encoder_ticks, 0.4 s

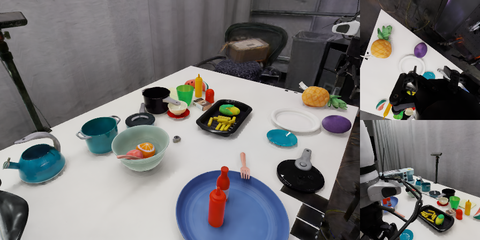R joints -35 -12 1 -151 3 139 -73, 343 -231 167, 1 3 -100, -59 80 1, 87. Camera 311 588 487, 56 -63 -53, -76 -65 -3
1646,1908,2060,326,2085,3634,1219,87

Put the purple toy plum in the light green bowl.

1625,1971,2032,352,2076,3690,1190,87
